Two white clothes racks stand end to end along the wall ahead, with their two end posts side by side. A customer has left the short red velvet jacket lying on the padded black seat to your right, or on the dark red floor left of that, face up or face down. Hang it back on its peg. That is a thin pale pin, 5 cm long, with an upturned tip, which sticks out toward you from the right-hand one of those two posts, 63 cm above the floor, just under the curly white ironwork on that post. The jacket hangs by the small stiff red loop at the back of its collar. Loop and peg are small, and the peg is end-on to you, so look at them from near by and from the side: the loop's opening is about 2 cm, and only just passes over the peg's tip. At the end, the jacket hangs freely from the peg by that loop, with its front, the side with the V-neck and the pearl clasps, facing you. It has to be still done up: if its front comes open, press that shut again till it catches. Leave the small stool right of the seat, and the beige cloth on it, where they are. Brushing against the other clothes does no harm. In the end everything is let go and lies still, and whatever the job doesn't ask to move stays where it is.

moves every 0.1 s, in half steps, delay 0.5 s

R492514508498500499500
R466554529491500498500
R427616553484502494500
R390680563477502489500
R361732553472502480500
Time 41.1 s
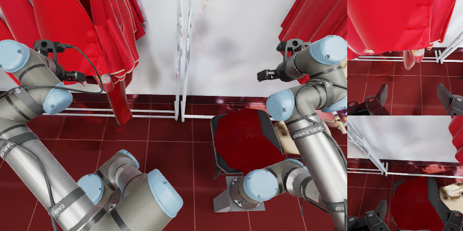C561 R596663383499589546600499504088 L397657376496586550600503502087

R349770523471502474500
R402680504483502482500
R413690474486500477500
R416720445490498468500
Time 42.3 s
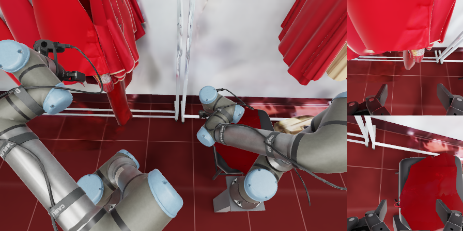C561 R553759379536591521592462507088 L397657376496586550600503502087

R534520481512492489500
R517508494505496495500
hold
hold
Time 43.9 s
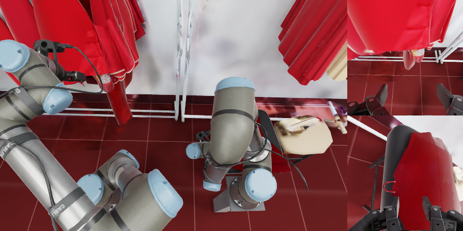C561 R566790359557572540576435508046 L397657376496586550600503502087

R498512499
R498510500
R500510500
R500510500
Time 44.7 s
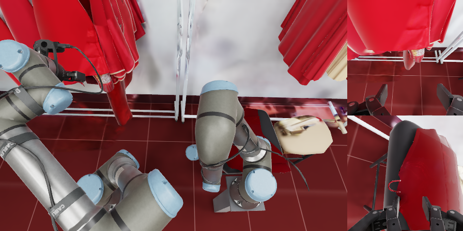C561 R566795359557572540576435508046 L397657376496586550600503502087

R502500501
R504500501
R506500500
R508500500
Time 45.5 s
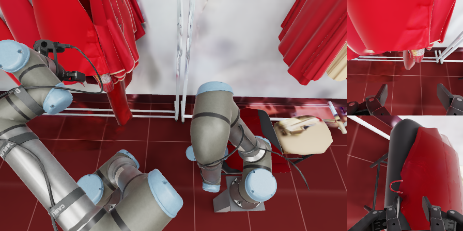C561 R566796359557572540576436508046 L397657376496586550600503502087

R508500500
R506500500
R504500501
hold
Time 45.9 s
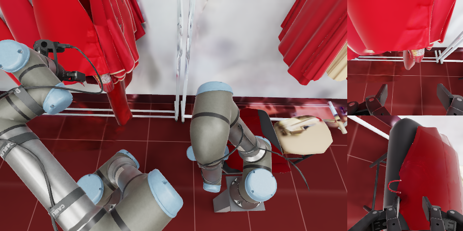C561 R567796360557572540576436508046 L397657376496586550600503502087

hold
hold
hold
hold
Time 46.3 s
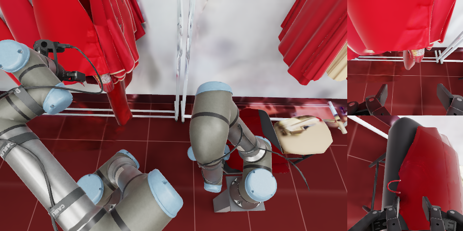C561 R568796360557572540576436508046 L397657376496586550600503502087

hold
hold
hold
hold
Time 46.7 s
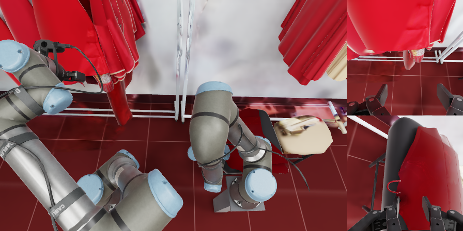C561 R568796360557572540576436508046 L397657376496586550600503502087

hold
R500500500500500500460
R500500500500500500460
R500500500500500500460
R500500500500500500473
R500500500500500500477
R500500500500500500478
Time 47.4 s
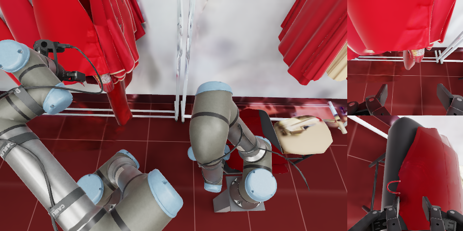C561 R568796360557572540576436508044 L397657376496586550600503502087

R500500500500500500478
hold
hold
hold
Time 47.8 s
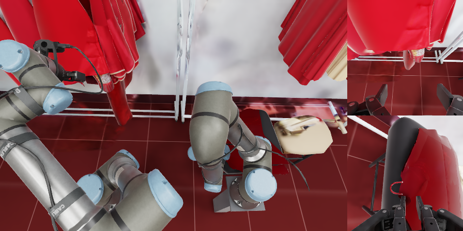C561 R568796360557572540576436508022 L397657376496586550600503502087

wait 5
R506470500
R510440500
R519406501
R523396502500500502482
R528386505501500504485
R526382504500500506488
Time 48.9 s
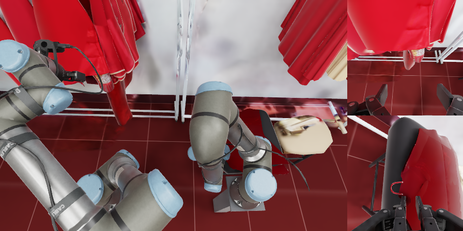C561 R569795360557572540576435508021 L397657376496586550600503502087

R526378504499500513491
R526378504498500517493
R526378504500500523495
R526376504498500525500
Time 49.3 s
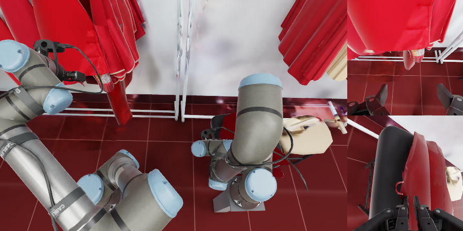C561 R573777360557572540576436508010 L397657376496586550600503502087

R524374504497500530500
R524374504496500532497
R523374502496500534497
R525374502499500535497
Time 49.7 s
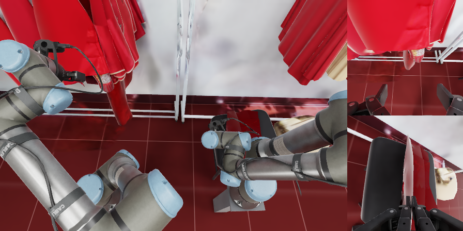C561 R579755360550577539582443508004 L397657376496586550600503502087

R525374502499500535497
R526374504499500535497
R518378506496498534497
R512382507498496532497
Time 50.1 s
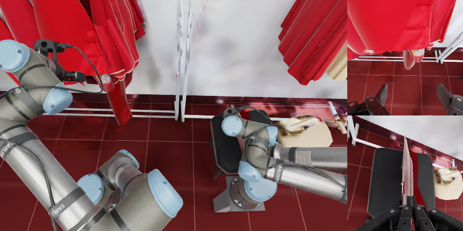C561 R583732361534586537591460509003 L397657376496586550600503502087

R491398513498490525497
R476408518500484523498
R449426527498476517498
R435438531500472515498
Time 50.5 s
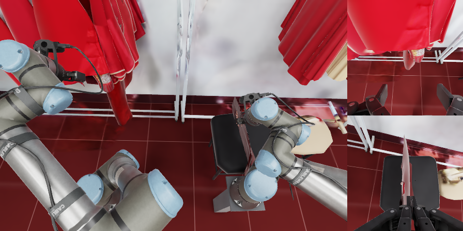C561 R588709361514592536598482510003 L397657376496586550600503502087

R440462525500476508498
R457478517503482503498
R470490512502488500498
R468490514502488501498
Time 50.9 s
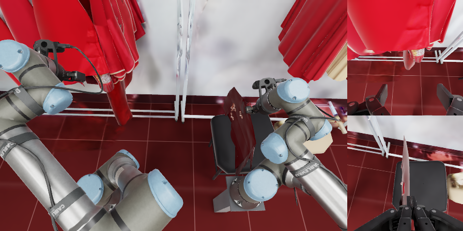C561 R584692364496594534598497519003 L397657376496586550600503502087

R468490514500488502498
R468488512502488501498
R470488512502488501498
R476490510502492501498
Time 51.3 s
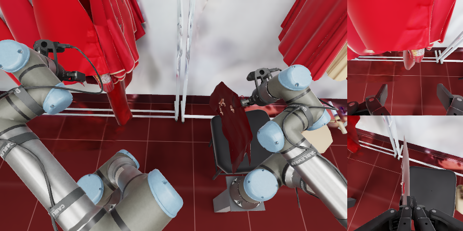C561 R575687368489594534595500532003 L397657376496586550600503502087

R474492511500490502498
R472490511502490500498
R468490512502488501498
R468490512502488501498
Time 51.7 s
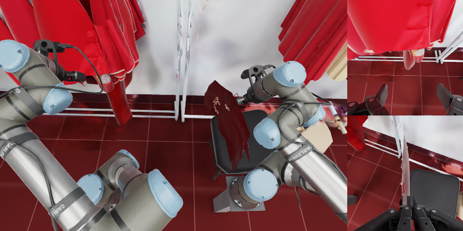C561 R569686370486593533592500539003 L397657376496586550600503502087

R468490512502488501498
R468490514502488501498
R468490514502488501498
R472490511500490502498
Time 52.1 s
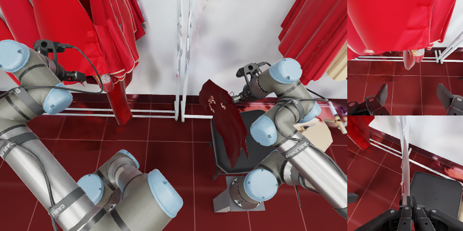C561 R565685372484593533590500544003 L397657376496586550600503502087

R472490511502490501498
R470490512502490501498
R468490512502488501498
R468490512502488501498
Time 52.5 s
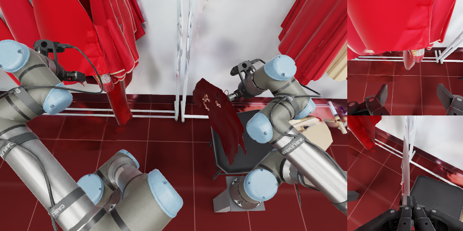C561 R560684374481593532586500551003 L397657376496586550600503502087

R468490512502488501498
R466490513502488501498
R468490512500488502498
R472490511502490501497
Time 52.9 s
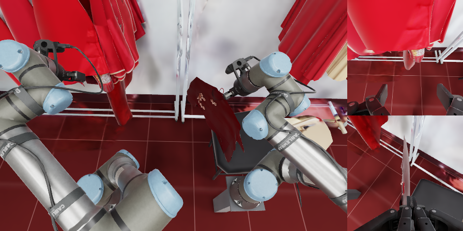C561 R554683376478592532583500556003 L397657376496586550600503502087

R472490511503490503497
R470490512503490503497
R468490512503488503497
R470490512502488501497
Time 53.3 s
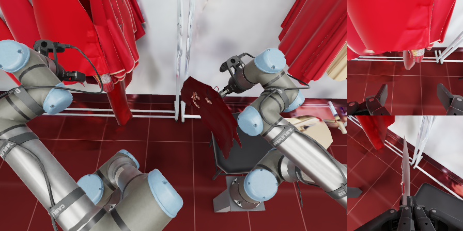C561 R548682379475592530578500563003 L397657376496586550600503502087

R468490512502488501497
R468490512503488503497
R466490513503488503497
R473490509503490503497
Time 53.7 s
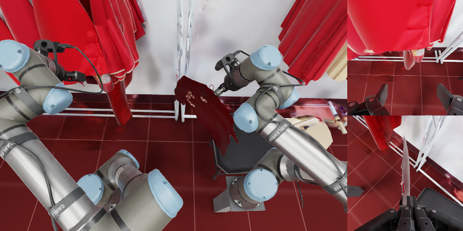C561 R544681380472591530574501567003 L397657376496586550600503502087

R471490509500490502497
R472490511503490503497
R466490513503488503497
R468490512503488503497
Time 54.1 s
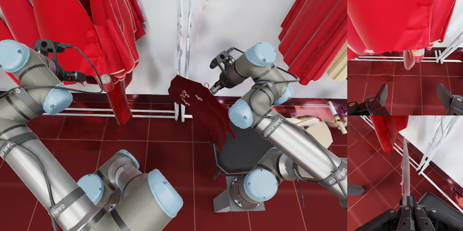C561 R538680382469591529569500573003 L397657376496586550600503502087

R468488512500488502497
R468488512503488503497
R468490512503488503497
R473492509503490503497
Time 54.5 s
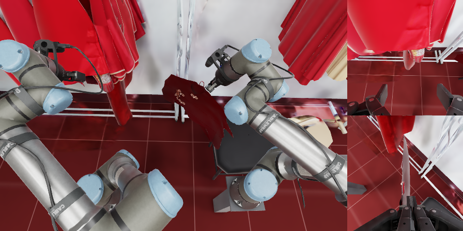C561 R533679384466590528564500577003 L397657376496586550600503502087

R473490509502490501497
R472490511503490503497
R468488512503488503497
R468490512501488504497
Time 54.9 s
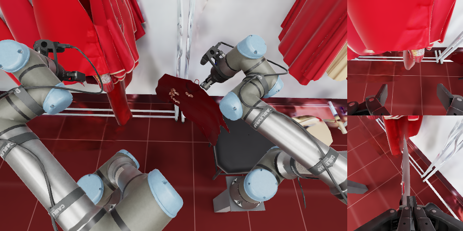C561 R528678386463589526558501582003 L397657376496586550600503502087

R468488512503488503497
R468490512503488503497
R470490512503490503497
R473490509501490504497
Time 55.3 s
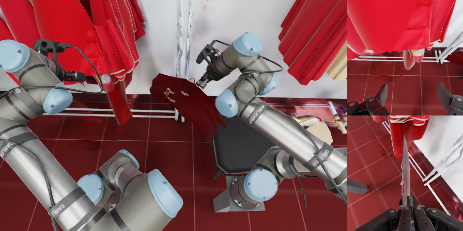C561 R522677388460588524551501586003 L397657376496586550600503502087

R475490508501492504497
R477490508503492503497
R480492509503492503497
R479492507503492503497
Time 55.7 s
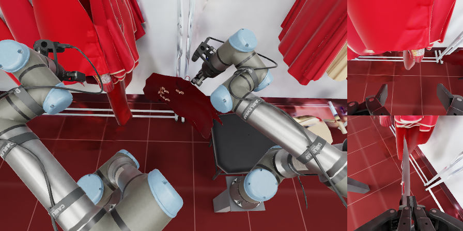C561 R517676390457588522546500589003 L397657376496586550600503502087

R481492507500494502497
R483492506500494502497
R485492506
R489494505502496501497
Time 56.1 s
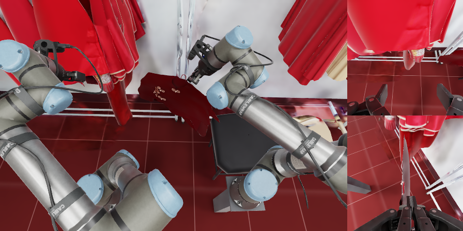C561 R513675392454587520541500591003 L397657376496586550600503502087

R489492505502496501497
R488494503
R488494503500496502497
R490494502
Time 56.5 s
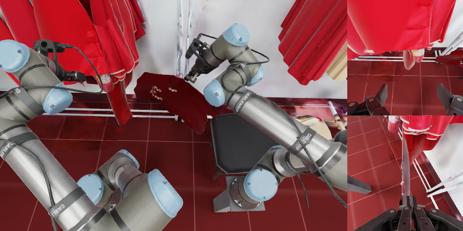C561 R510675393453586518538501593003 L397657376496586550600503502087

R491494504500496502497
R493494504
R492494502502496501497
R492494502
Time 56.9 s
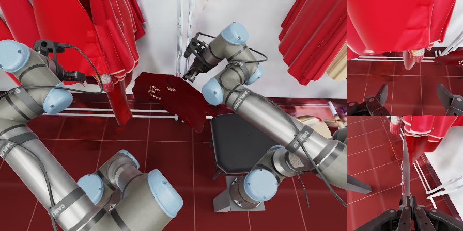C561 R509674393452586518536500593003 L397657376496586550600503502087

R492494502
R494496501500498502497
R492494502
R493494504
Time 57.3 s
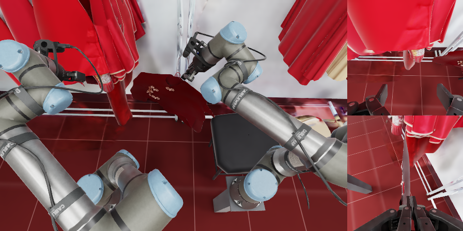C561 R508674394451586517534501594003 L397657376496586550600503502087

R493494504500498502497
R493494504
R492494502
R495492503502498501497
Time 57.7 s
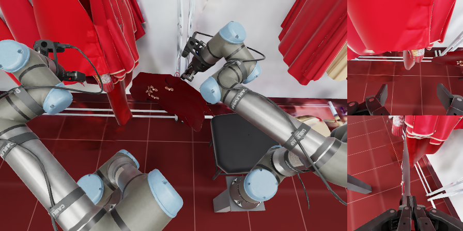C561 R507674394451585517533500594003 L397657376496586550600503502087

R494494501
R496494501
R498496500
R498496500
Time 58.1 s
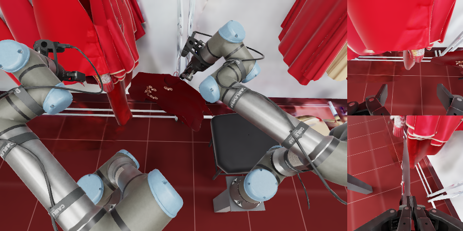C561 R506674395450585516532501595003 L397657376496586550600503502087

R498496500
R498496500
hold
hold
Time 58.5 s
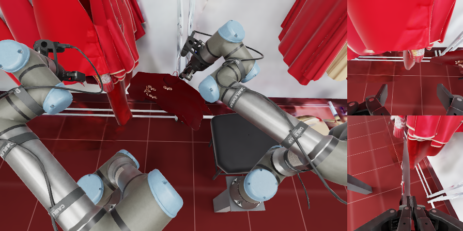C561 R505673395450585517531500595003 L397657376496586550600503502087

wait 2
R496512507
R484546527500496500497
R472598554500492498497
R468650576499490496497
R472692585500488498497
R482722583498488499497
R497736571498486499497
R514736554498488499497
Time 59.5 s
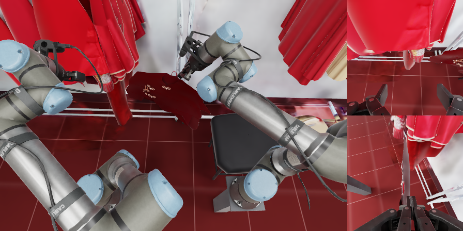C561 R501684401449585516528499596003 L397657376496586550600503502087

R527722534500488500497
R533694518500490500497
R532650504500492500497
R524596498
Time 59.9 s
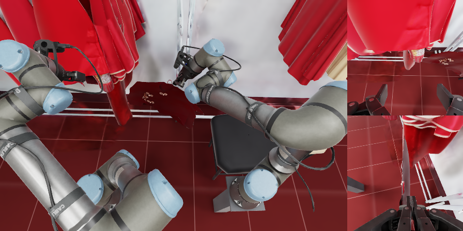C561 R498718415449585512522500598003 L397657376496586550600503502087

R512542497
R504512499
R502504500
R504504499
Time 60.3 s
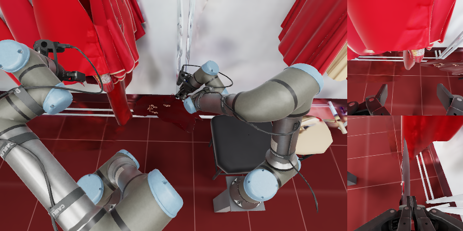C561 R502754420448585508515500599003 L397657376496586550600503502087

R504504499
hold
hold
hold
